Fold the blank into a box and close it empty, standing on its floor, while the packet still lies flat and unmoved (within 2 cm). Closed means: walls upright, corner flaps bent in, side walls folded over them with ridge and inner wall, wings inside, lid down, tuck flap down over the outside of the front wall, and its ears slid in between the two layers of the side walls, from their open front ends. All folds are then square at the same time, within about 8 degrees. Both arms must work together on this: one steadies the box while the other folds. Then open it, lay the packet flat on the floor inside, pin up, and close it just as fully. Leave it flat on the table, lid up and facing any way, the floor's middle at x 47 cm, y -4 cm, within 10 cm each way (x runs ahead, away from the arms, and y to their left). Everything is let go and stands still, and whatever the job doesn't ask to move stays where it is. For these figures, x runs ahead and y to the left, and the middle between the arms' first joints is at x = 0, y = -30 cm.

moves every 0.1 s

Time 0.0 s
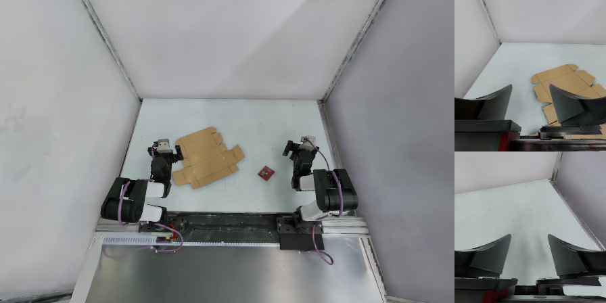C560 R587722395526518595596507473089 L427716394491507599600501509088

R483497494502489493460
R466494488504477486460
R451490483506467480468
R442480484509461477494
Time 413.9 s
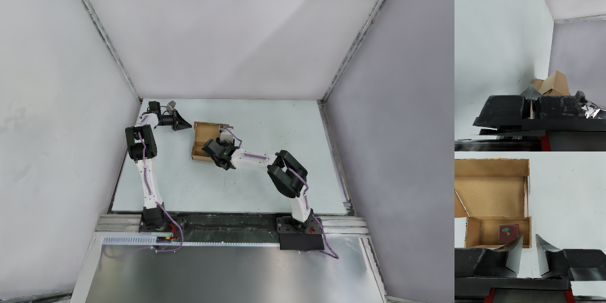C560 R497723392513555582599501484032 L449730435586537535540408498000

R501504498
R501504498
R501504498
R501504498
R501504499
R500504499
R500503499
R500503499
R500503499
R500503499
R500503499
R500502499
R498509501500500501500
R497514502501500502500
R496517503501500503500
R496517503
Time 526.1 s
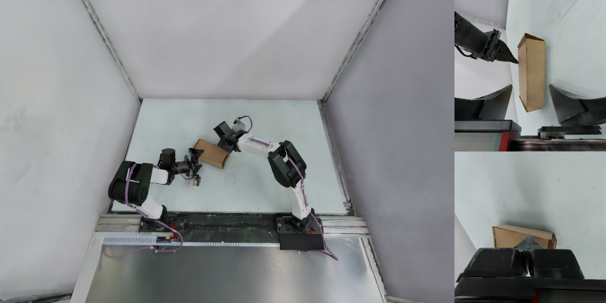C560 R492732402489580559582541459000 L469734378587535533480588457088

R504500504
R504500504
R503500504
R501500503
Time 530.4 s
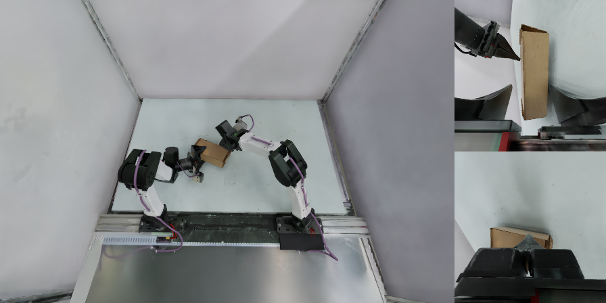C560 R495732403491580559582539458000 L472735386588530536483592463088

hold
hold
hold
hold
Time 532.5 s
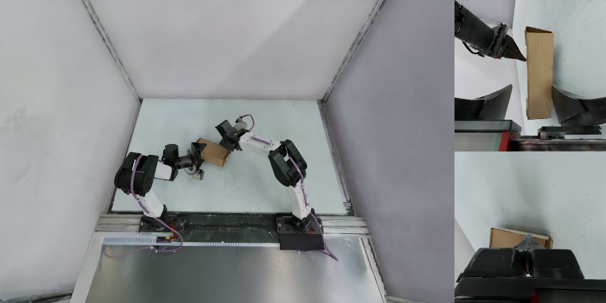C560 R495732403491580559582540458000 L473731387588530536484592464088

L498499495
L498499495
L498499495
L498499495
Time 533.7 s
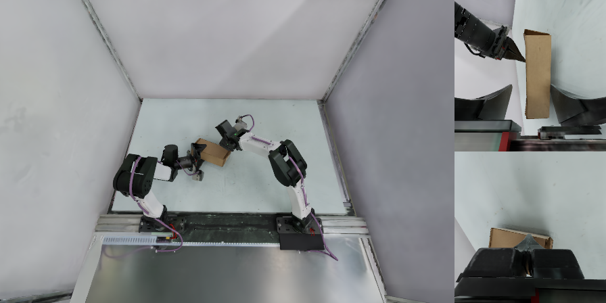C560 R494732403490580559582540458000 L472731385589530535484591463088

L501500502502501500500
L501501504
L502502505
L503503507
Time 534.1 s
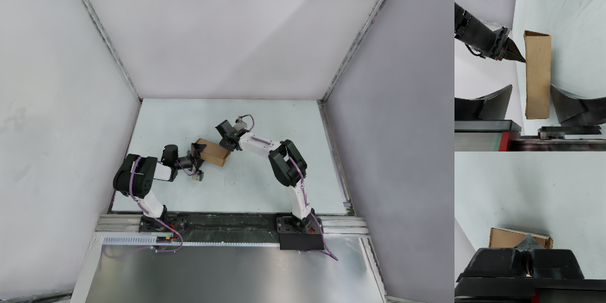C560 R494732403490580559582540458000 L473731385589530535483591463088

L503504509
L503504510
L502501511
L502497511
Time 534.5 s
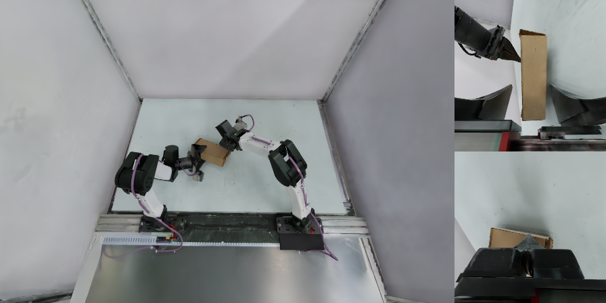C560 R495732403490580559582540458000 L473733385589531534483591461088

L502495511503499500500
L501495511503499500500
L501495511503499500500
L501497510
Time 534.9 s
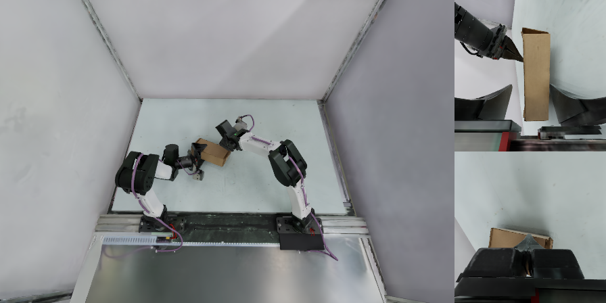C560 R495732403490580559581540458000 L473732387589530535484592463088

L501500506
L500501502
hold
hold
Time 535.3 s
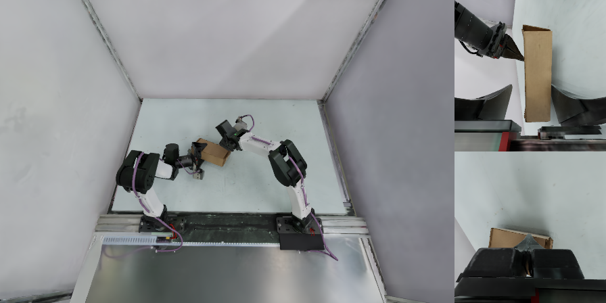C560 R495732403490580559581540458000 L473732388589530535484592464088

hold
R499496499499501499500
R497492498
R496488498
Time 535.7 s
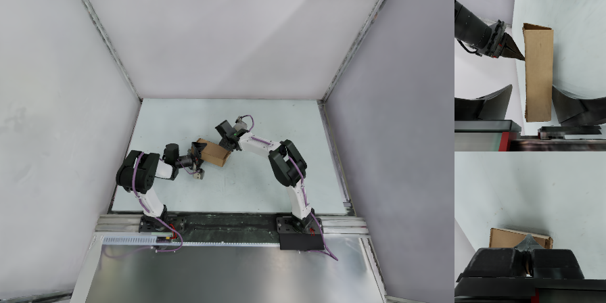C560 R495732403491580559581540458000 L473732388588530536483592464088

R496485500
R496482503
R494478506502501502500
R491477505504501503500
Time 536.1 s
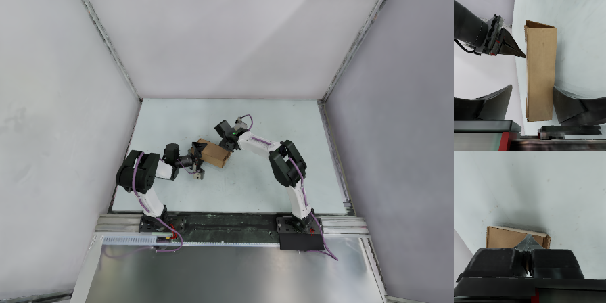C560 R496732400495583555583534456000 L473732388588530536483592464088

R487477504505501505500
R485476502506501506500
R483476499505501506500
R482475497505500506500
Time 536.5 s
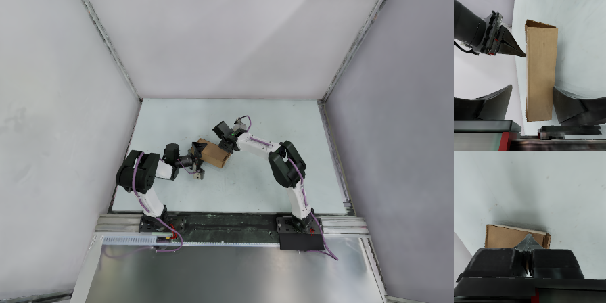C560 R495731398496583556583533456000 L473732388588530536483592464088

R483475496505500507500
R484475496505500507500
R485476496505501507500
R485476497505501507500
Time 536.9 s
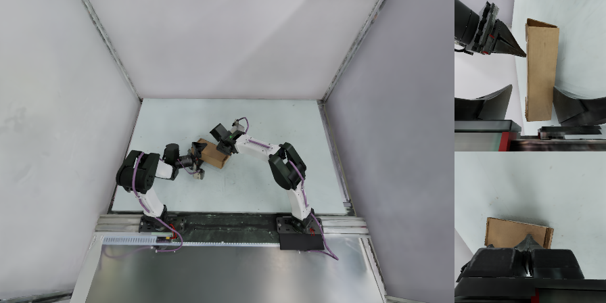C560 R492730394495583556584534457000 L473732388588530536483592463088

R485476499505501507500
R487477502505501507500
R489481505506501507500
R490484508506501507500
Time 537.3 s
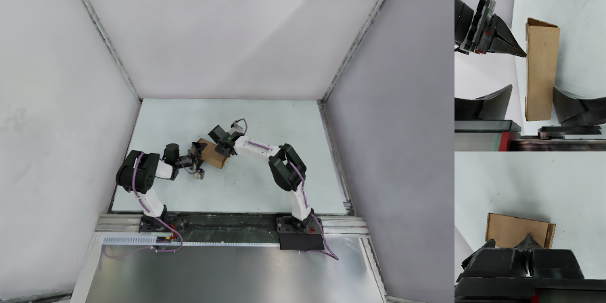C560 R491729392495583556584534457000 L473732388588530536483592463088

R491487508505501506500
R491490508505501506500
R491492508504501505500
R492492507504501505500
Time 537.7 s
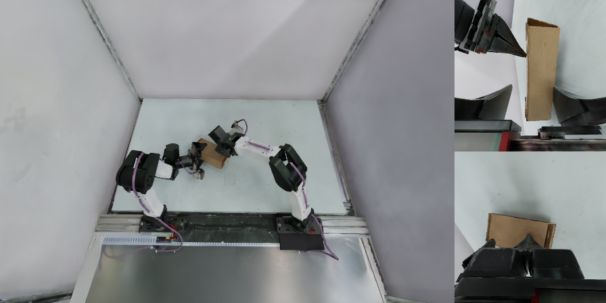C560 R491729392494582557583535457000 L473732388588530536483592463088

R492492507504501505500
R491492507504500505500
R491492507503500505500
R491492506503500505500
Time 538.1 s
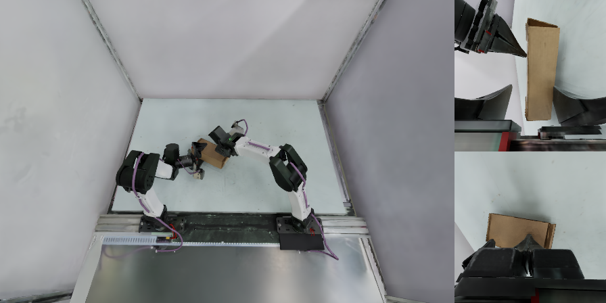C560 R491729392494582557583536457000 L473732388588530536483592463088

R491492506503500505500
R491492506503500505500
R492492506503500504500
R493493505502500504500
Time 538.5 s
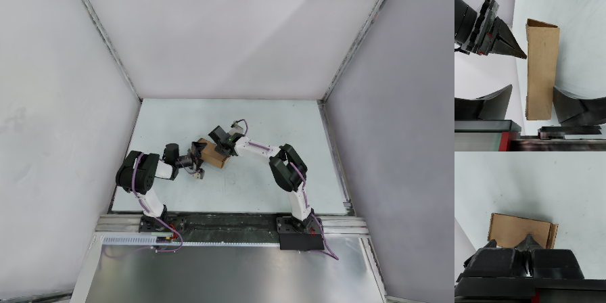C560 R490729393493581558582537457000 L473732388588530536484592464088

R495494504502500503500 L500502499
R496494503 L500502499
R498495502 L500502499
R499496501 L500502500
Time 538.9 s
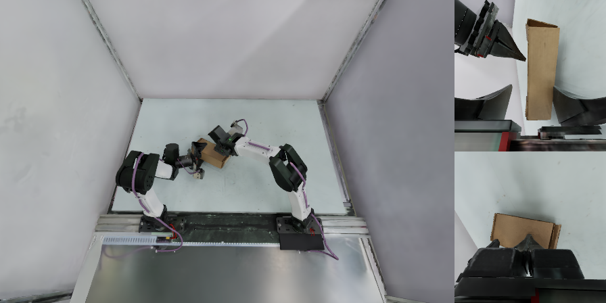C560 R489728394491580559582540458000 L473732388588530536484592464088

R499497501
R500497501
R500497501 L500502500
R500497501
R500497501 L500502500
R500497501
R500497501
R500497500
R500497501
R500497501
R500497501
R500497500
R500498500
hold
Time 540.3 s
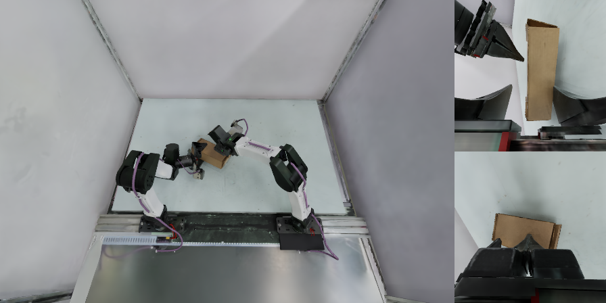C560 R489727394491580559581540458000 L473732388588530536484592464088

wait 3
R499503501
R499504501
R499506501
R499508501
R499511501 L500501500
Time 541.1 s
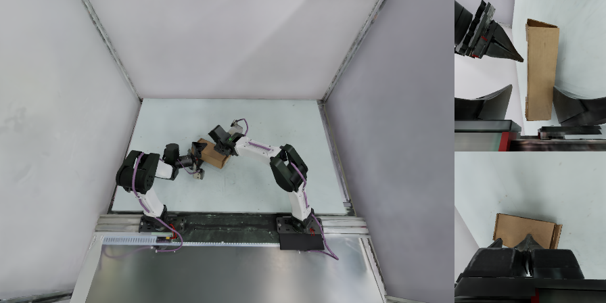C560 R489727394490580560581541458000 L473732388588530536484592464088

R501514500 L500502499499500500500
R502515499 L500500500
R503516498 L500497500
R504516497497500497500 L501494501
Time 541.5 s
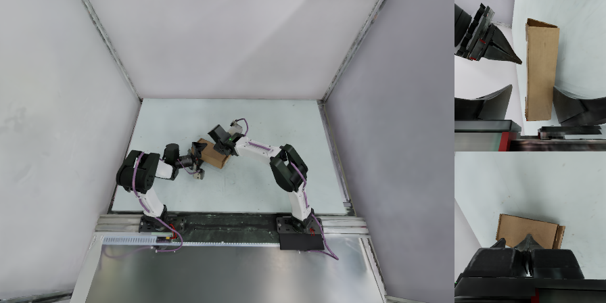C560 R488726395489578561580543459000 L473732388588530536483592463088

R505517496497500497500 L501492502
R505517496497500497500 L501491501
R505517496497500497500 L500489501
R505516496497500497500 L500487501
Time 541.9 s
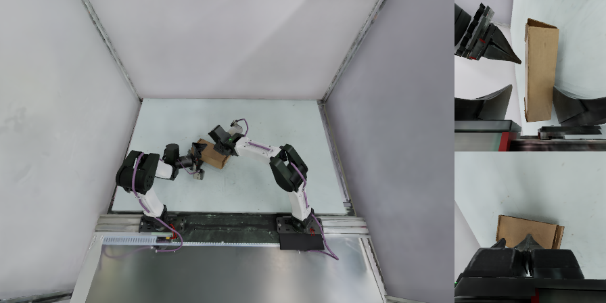C560 R488727394489579561581542459000 L473733387588531535483591462088

R504514497498500498500 L500488500
R502511498 L499489499
R501509499 L498490498
R500506500 L498490497
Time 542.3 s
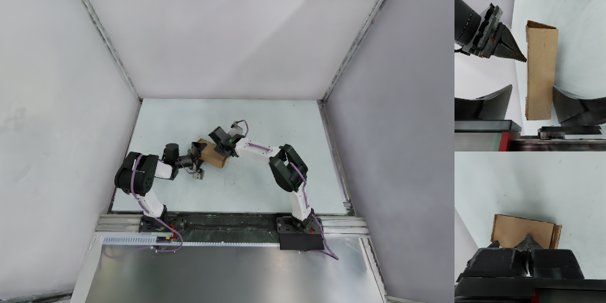C560 R489729394490580560581541458000 L473732387588531535483591462088

R500505500 L497490496502500500500
R501506500 L498491496
R501506499 L498492497
R502506498 L498493498
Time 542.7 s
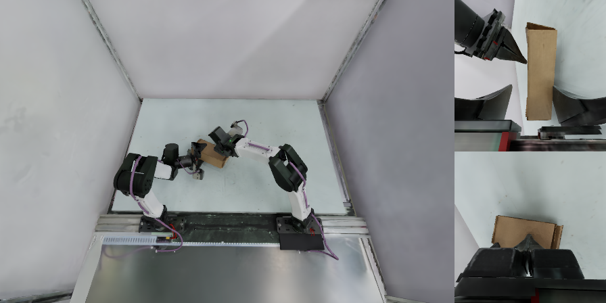C560 R488729394489579561581542459000 L473731386588531535483591462088

R502505497 L498492499
R503505498 L498492499
R503505498 L498492499
R503505498 L498493499
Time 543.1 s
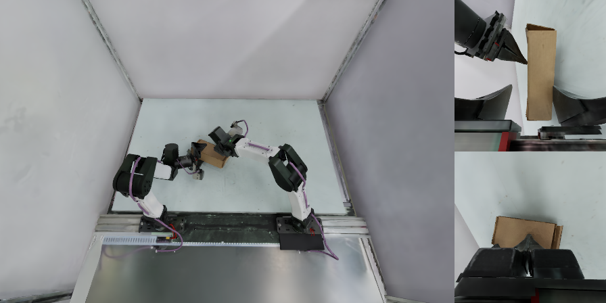C560 R488729394489579561581543459000 L473730386588531535483591462088

R502505497498500498500 L498494500
R503505497498500498500 L499496501
R503504497498500498500 L500496502
R502503496498500498500 L501496502
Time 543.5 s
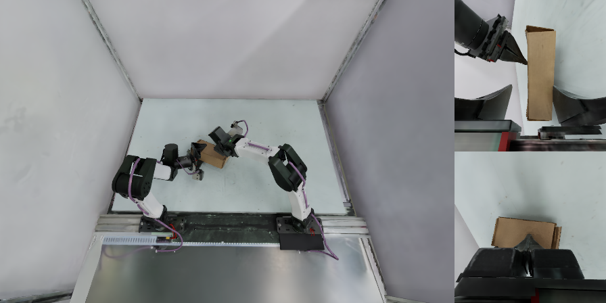C560 R488729395490579561580543458000 L473730385588531535483591462088

R502503496498500498500 L501496502
R502503496 L501496502
R502503496 L500496502
R502503496 L500496502
R502503497 L501496502
R501502497 L501497502
R501502497 L501497502
R501502497 L500497502
R501502497 L500497502
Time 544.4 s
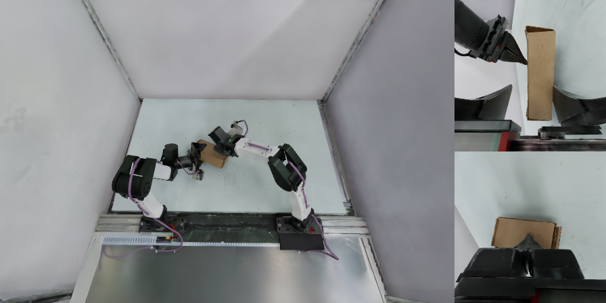C560 R488729395490579561580543458000 L473730385588531535483591462088

R501502496 L501497501
R501502496 L501497501
R501503496 L501498501
R501503496 L500498501
R501503496 L500498501
R501503495
R500503495
R501501495498498498500
R502500495497498498500
R503498496497498498500 L500498501
R503496496497498498500 L500497502501500500500
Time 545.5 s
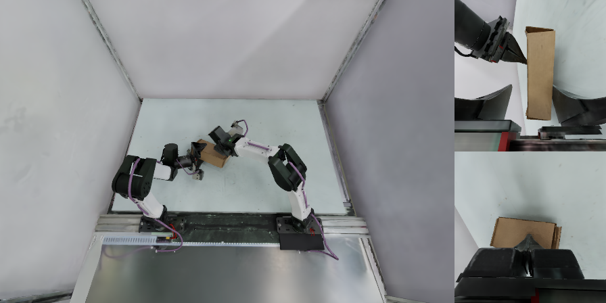C560 R489729395491579561580542457000 L473729386589530535483592464088

R502494496497498499500 L499502500
R501492496498498499500 L498508498499500500500
R500490497 L498513497497499501500
R498487498 L497518496494499502500
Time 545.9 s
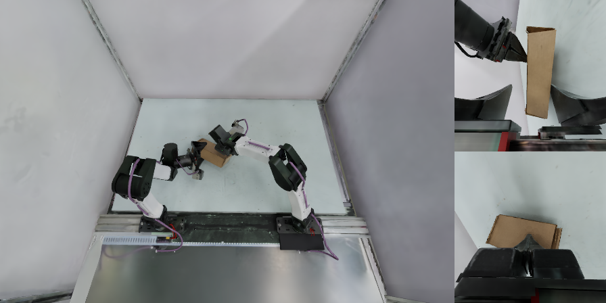C560 R490728395493580559581540456000 L473727386589528535484593468088

R497488497 L496522495492499503500
R495488499 L496526494489499503500
R495488500502498502500 L496528494488498504500
R495488501502498503500 L496530494487498504500
